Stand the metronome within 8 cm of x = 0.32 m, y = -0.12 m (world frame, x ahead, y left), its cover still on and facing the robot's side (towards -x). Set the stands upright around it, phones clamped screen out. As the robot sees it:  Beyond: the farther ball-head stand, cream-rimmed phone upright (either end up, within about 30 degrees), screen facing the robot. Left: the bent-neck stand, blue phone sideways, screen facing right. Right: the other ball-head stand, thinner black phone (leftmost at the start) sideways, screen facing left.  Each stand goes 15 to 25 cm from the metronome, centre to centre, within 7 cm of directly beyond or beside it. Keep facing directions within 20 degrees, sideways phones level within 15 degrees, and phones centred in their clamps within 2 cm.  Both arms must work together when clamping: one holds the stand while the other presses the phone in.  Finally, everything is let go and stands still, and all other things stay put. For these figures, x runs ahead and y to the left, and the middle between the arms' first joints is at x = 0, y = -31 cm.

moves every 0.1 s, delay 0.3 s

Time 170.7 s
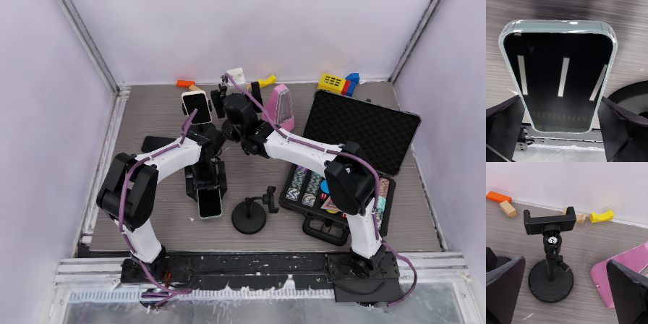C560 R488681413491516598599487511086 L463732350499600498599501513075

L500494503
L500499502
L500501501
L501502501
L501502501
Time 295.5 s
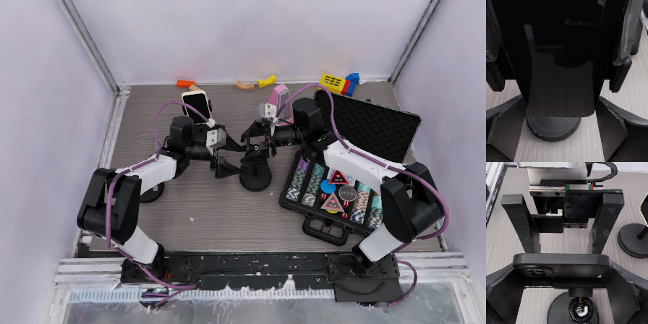C560 R492683368401515503502496600078 L493701368599517499498502400071

R498499497498497513507 L500502499
R498499497498497513507 L500502499
R498498496499498513507 L500502499
R498498496499498513507 L500502499
R500499500499500512500 L499502496499503500490
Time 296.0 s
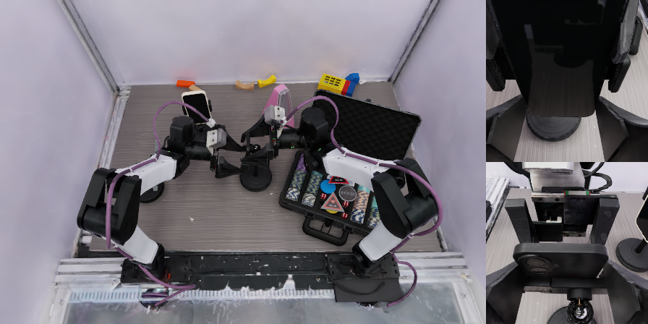C560 R493683368400500502502496600079 L493701369599517499498502400071

R500499500499500509500 L499502495499503500490
R501499500499501505500 L499502495499503500490
R501495500500501503500 L499502495499503499490
R502492500501501503500 L499502495
R501493501 L499502496
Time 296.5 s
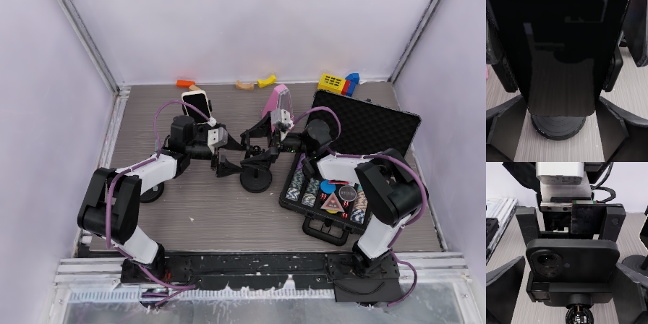C560 R492683367401487499500497600086 L493701370598518500500502400071

R501495501 L499502496
R501495502503501501500 L499502496
R501495502504501501500 L499502497
R501495502504502501500 L499502497
R501495502504502501500 L499502497
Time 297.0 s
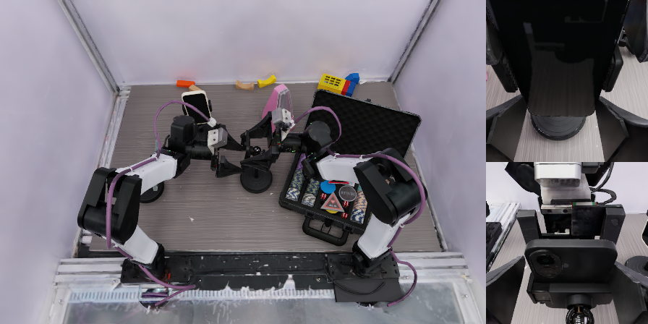C560 R492682366401486499499500600086 L493701369598518499499502400071

R501496502504502501500 L499502497
R501496502503501501500 L499502498
R501496502503501501500 L499502498
R501496502502501501500 L499502498
R501496502502501501500 L499502498
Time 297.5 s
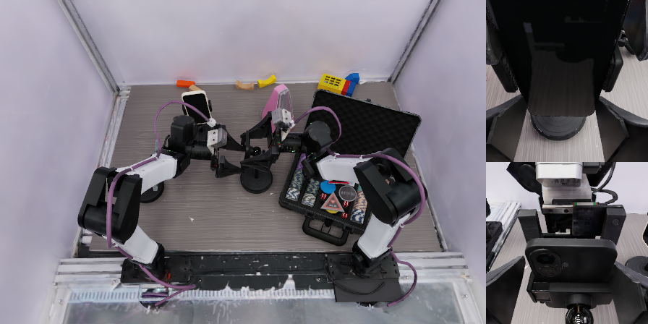C560 R492682366401486499499499600086 L493701369598517498498502400071

R501496502 L499501498
R501496502 L499501498
R501496502 L499502498
R501496501 L499501498
R500496501 L499501498
R509497502501504501500 L499502499
R518498503501506501500
R526499504500508501500
R531499507500509500500 L499501503
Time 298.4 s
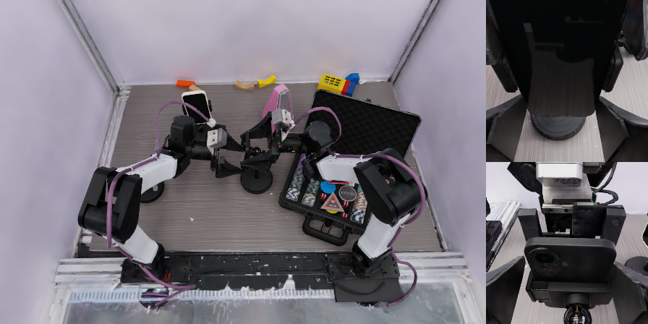C560 R493682366401486499499499600086 L493701368599517497497502400071

R531499508500510500500 L499501504500497502490
R530498506499509500500 L499501504500497502490
R520494504501506501500 L499501504500497502490
R511490503503504502500 L499500505500497501490
R501498504502501502484 L499500504500497501490
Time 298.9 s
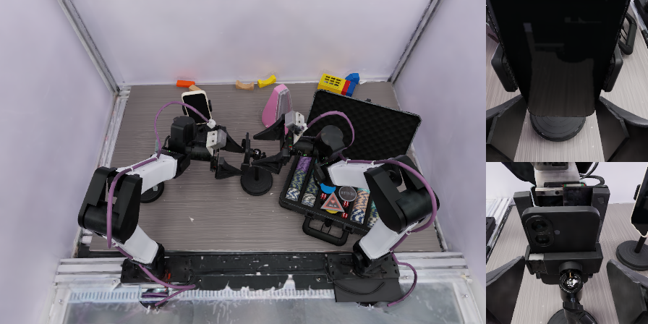C560 R502685367401488508508502600086 L493701367599516495495501400071

R498507506500499501484 L499500504500497501490
R498507506500499501488 L499500504501497501490
R497510507500499501500 L499500504501497501490
R497506506501498501500 L500500504
R497504506502498501500 L499500504
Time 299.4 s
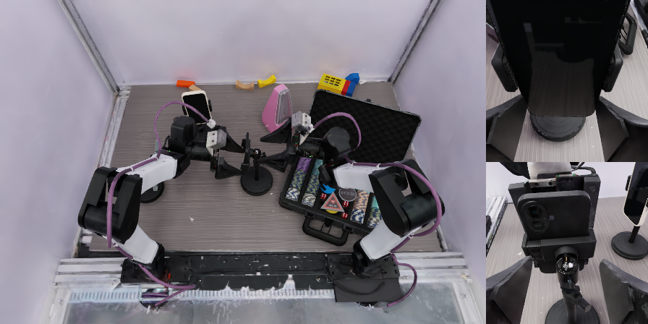C560 R505687367401489512512504599071 L493701367599516495495501400071

R497503505502498501500 L499501503
R494498505503497502500 L499501502
R492495504504497502500
R490493504504497502500
R491489505505497503500
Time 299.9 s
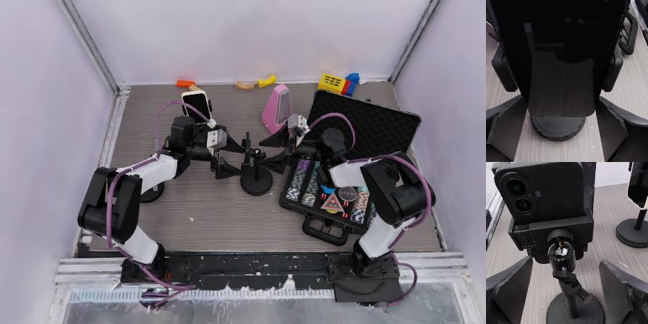C560 R505693369401492513512509599070 L494701367599517496496501400071

R492486505506497503500
R494487505505498503460
R495487504505498503460
R495486504506498503460
R495486505506499503468
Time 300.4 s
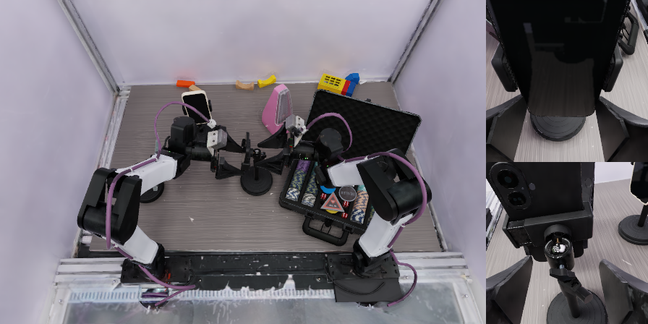C560 R504695369401493512511511599065 L493701367598517497497501400071

R496487507506500503472
R496487506506500503474
R497487505505501503474
R498487504505501503474
R498487503505501503490 L501500498
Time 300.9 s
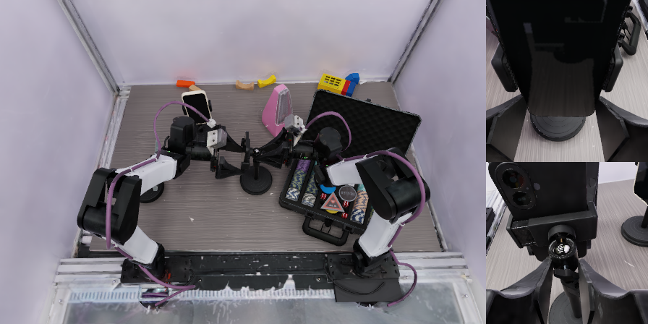C560 R503695369401493509508511599027 L493701368598517498498501400071

R499488503505501503490
R499488503505501503490
R499488503505501503490 L501501499
R499488503505501502490 L503501499500502500490
R499488503505501502490 L505501499
R499488503505501502490 L505501499
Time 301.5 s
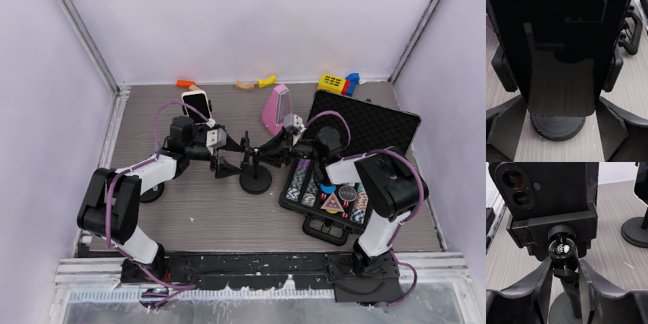C560 R503695369401493509508511599027 L493701368598517499499501400071

R499489503505501502490 L505501499
R499489503505501502490 L505501499
R499489503505501502490 L505501499
R499489502504501502490 L505501499
R499490502504501502490 L505502498
R499490502503501502490 L505502498
R499491502503501502490 L505502498
R499491501503501502490 L505502498499503500490
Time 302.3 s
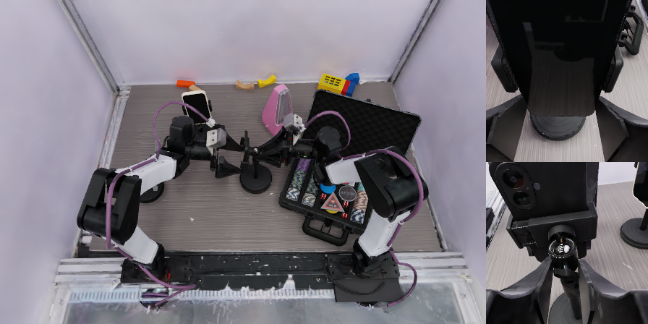C560 R503695370401492509508510599027 L493701369599517499499502400071

R499491501503501502490 L505502498499503500490
R499491501503501502490 L505502498499503500490
R499491501503501502490 L505502498499503501490
R499491501503501502490 L505502498499503500490
R499491501503501502490 L505502498
R500492501503501502490 L505502498
R500492501503501502490 L505503497499503500490
R500492501503501502490 L505503497499503500490
R500492501503501502490 L505503497499503501490
R500492501503501502490 L505503497498503501490
R500493501503501502490 L505503497499503500490
R500493500503501502490 L505503497499503500490
R500493500 L505503497499503500490
R500493500 L505503496498503501490
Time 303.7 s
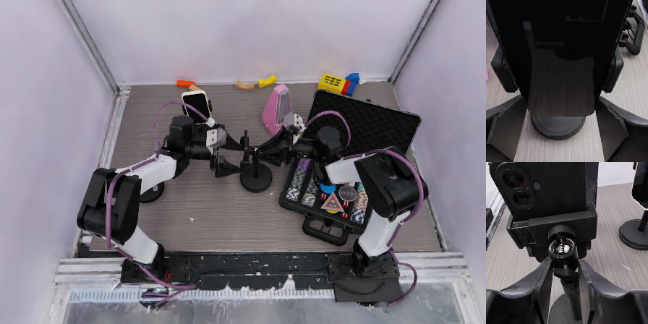C560 R503694370401492509509509599027 L493701369599517499499503400071

R500493500 L505504496498503501490
R500493500 L505503497498503500490
R500493500 L505503497499503500490
R500493500 L505503497499503500490
R500493500 L505503496498503500490
R500494500 L505503496498503500490
R500494500502500501540 L503503496498502500490
R500494500502500501540 L501503496
R500495500502500501540 L501503496
R507534491488497493508 L501501496
R506567492476496486500 L501500496
R504574493473495485500 L501500496
R504566493475496486500 L501500496
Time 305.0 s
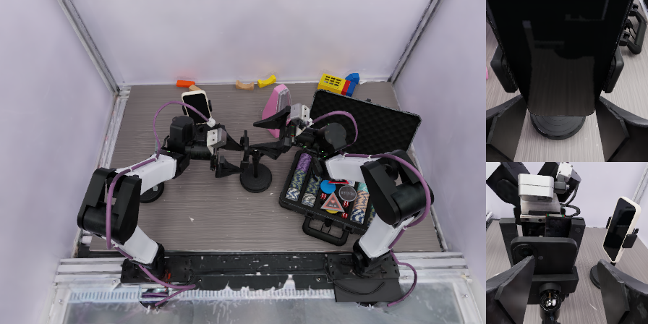C560 R501674372404475509513485598068 L493701369598518500500502400071

R510548494480498489500 L501501496
R515528495485501492500 L501500496
R525511497491505495500 L501500496
R532500498494508497500 L501500496
R525495497496506498500 L501500497
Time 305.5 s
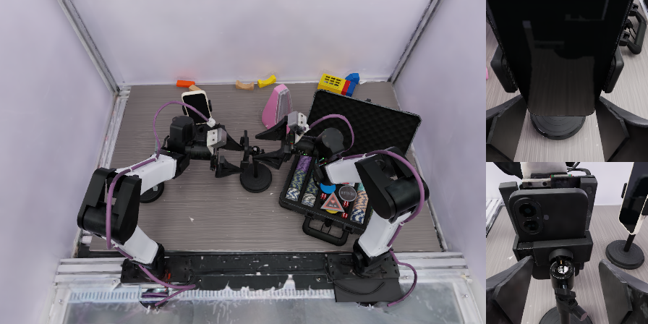C560 R503688371402485510511499599069 L493701369598518500500502400071

R513496497497503498500 L501500497
R502503497495500498500 L500497500500501499490
R499508496493499497500 L498495503501499499490
R499508496493499497500 L498495504
R499508496493499497500 L498495504
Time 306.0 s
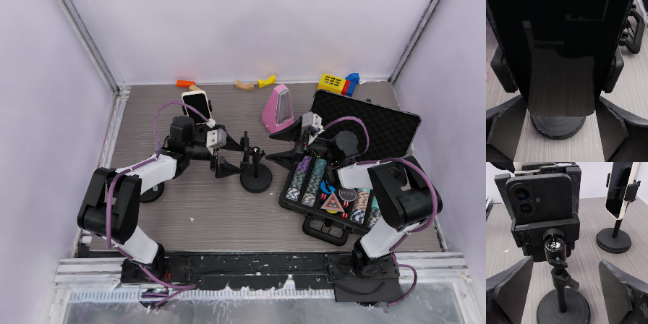C560 R512687371403486518519500598069 L493701369598517499498503400071

R499506497494499498500 L498496503
R500504497496500498500 L498496503
R500503499497500499500 L499499502
R500503499 L499502502
L499502502
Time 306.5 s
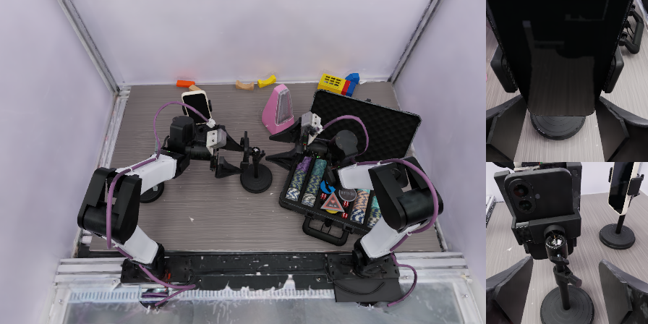C560 R512688371402488519518503598069 L493701369598517498498503400071

L499502502
L499502499493498499490
L499503496486497500490
L498502494480496500490
L498501491474496500490
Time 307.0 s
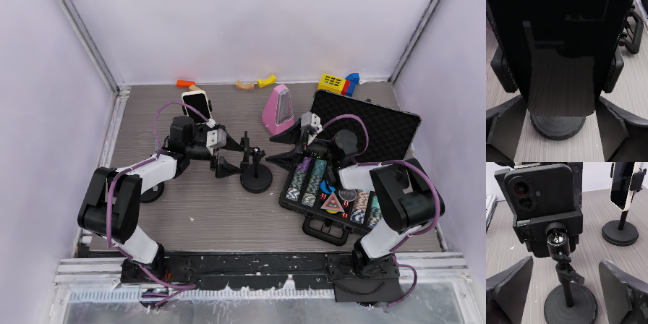C560 R512689370402489519518505598069 L493701369599517498498503400071

L498500490471496500490
L498499490469496500490
L499498489468496501490
L499496490467496501490
L499495490466496501490
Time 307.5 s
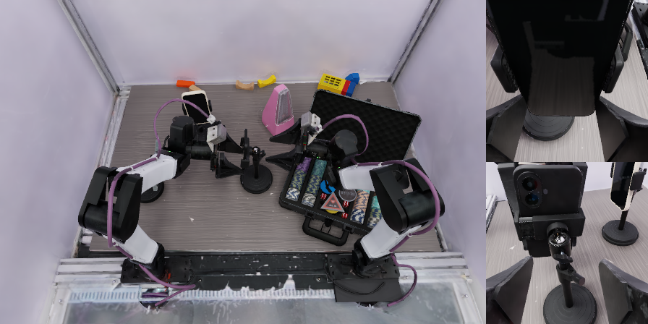C560 R512689370402489519518506598069 L493701368599516498500487401071

L498494490465496501490
L499494491465496501490
L499493491465496501490
L499492492465496501490
L499491493465496501490
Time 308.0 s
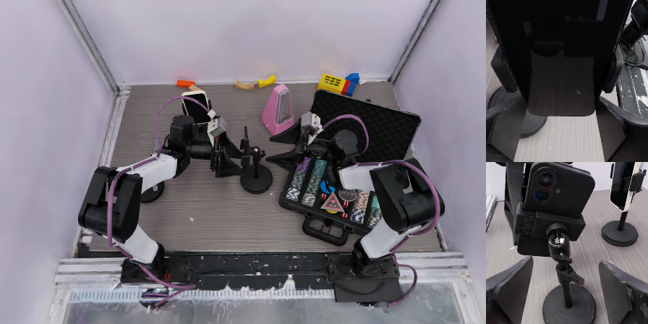C560 R512689370402489519518505598069 L493700365599516497503460408071

L499491494465496501490
L499490494465496501490
L499490495466496501490
L499489496466496501490
L499489497466496501490
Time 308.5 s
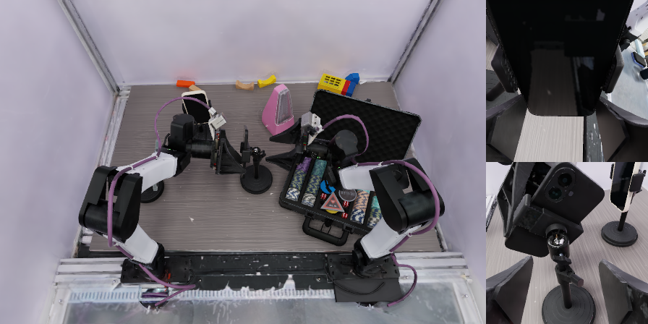C560 R512689370402489519518505598069 L494698362599515495506434425071

L499488498466496501490
L499488499466496500490
L499488500466496500490
L498488500467496500490
L499489501467496500490
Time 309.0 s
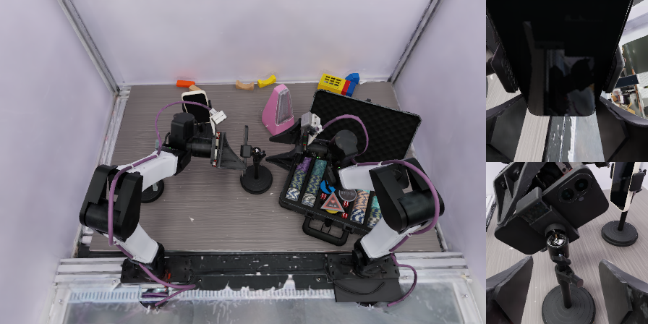C560 R512689370402489519518505598069 L494695360599514494509414449071

L499489502468496501490
L499489502468496501490
L499491502475497501490
L498493502481498500490
L498495503487498500490
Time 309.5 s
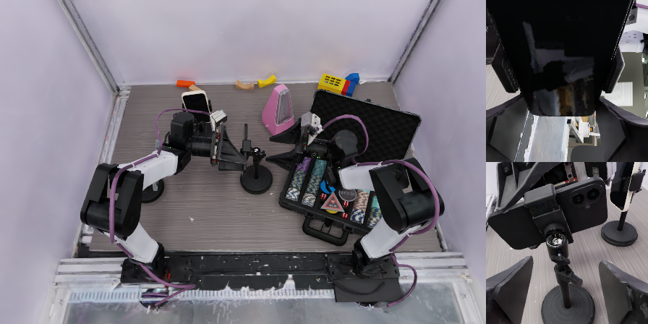C560 R512689370402489519519505598069 L494692359599512493511402481071

L498496503490498500490
L498497503493498500490
L498498502494499500490
L498498502495499500490
L498499502496499500490
